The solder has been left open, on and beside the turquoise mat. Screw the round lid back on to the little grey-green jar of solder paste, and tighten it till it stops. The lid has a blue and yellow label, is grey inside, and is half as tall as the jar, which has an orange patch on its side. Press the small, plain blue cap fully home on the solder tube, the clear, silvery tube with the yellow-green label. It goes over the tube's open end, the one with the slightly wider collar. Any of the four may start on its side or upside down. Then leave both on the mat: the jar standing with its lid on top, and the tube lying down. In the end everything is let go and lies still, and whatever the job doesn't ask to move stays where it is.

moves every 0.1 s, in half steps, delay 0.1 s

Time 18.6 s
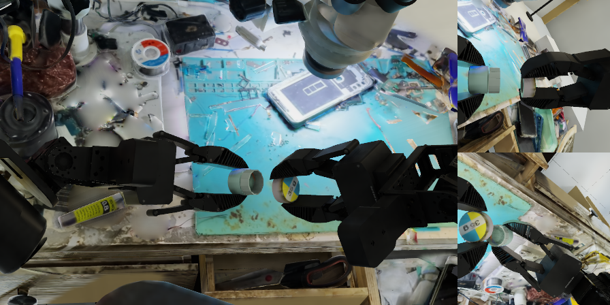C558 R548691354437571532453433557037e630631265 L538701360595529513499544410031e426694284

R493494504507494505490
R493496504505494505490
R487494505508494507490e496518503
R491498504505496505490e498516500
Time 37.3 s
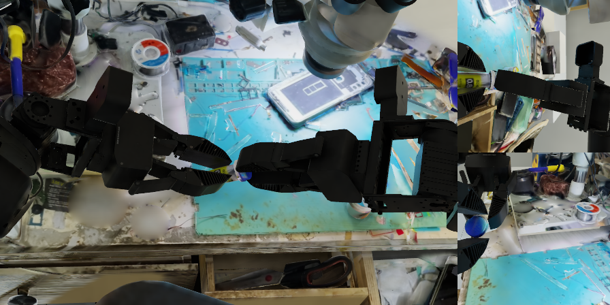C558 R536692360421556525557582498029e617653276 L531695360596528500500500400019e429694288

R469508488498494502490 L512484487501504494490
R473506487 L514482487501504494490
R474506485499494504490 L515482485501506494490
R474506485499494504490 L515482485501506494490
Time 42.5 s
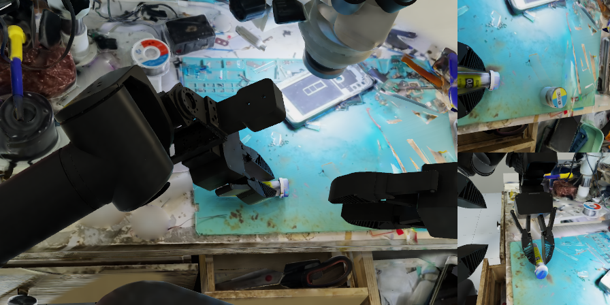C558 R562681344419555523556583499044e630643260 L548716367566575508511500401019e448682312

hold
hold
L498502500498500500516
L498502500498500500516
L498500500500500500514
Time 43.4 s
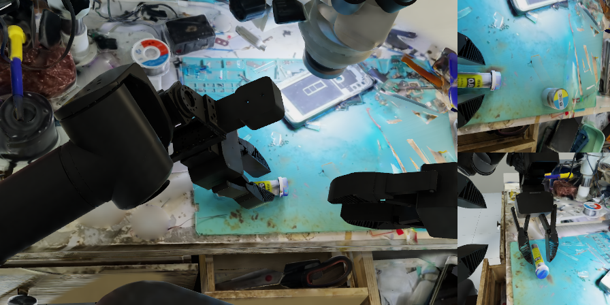C558 R562681344419555523556583499044e630643261 L548716367565575508512500401038e447682313

L489438496502500500505
L478422490
L467416480
L461418480
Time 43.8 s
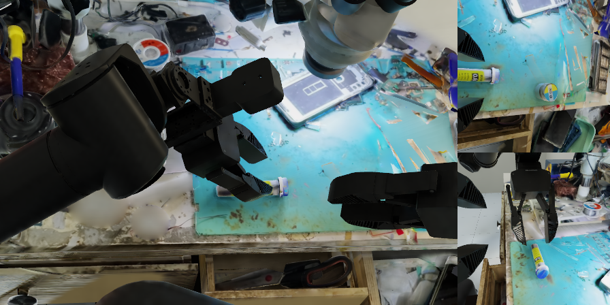C558 R562681344419555523556583499044e630643260 L544704365565576508512500401045e445678316

L461422478
L470442482
L481458490
L492482493
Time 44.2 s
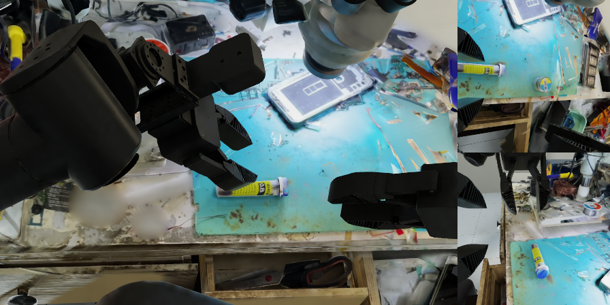C558 R562681344419555523556583499044e630643260 L537691361565575508512500401045e441674319

L498492498
hold
hold
hold
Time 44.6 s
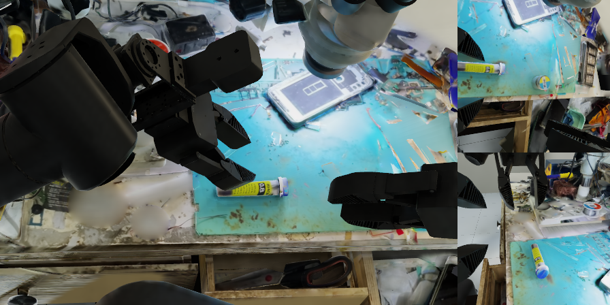C558 R562681344419555523556583499044e630643260 L536689360565575508512501401045e440673319

hold
hold
hold
hold
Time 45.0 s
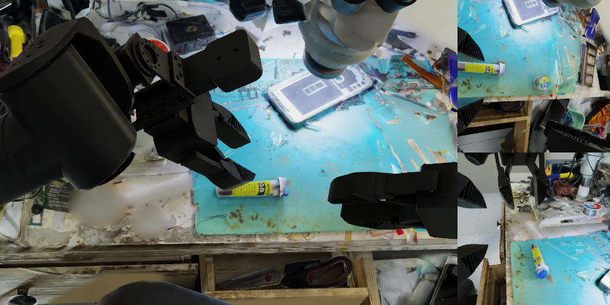C558 R562681344419555523556583499044e630643260 L536689360566575508512501401045e440673319

hold
hold
hold
hold
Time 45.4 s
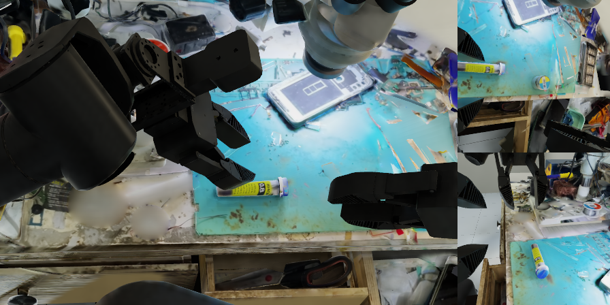C558 R562681344419555523556583499044e630643260 L536689360566575508512500401045e440673319

hold
hold
hold
hold
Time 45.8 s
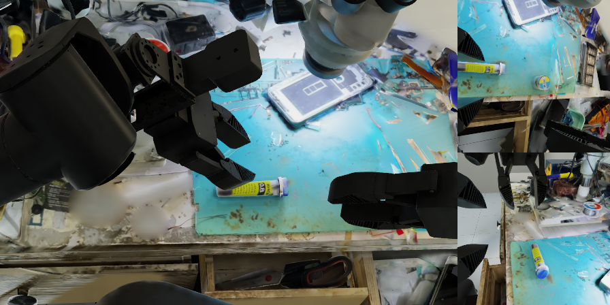C558 R562681344419555523556583499044e630643260 L536689360566575508512500401045e440673319

done
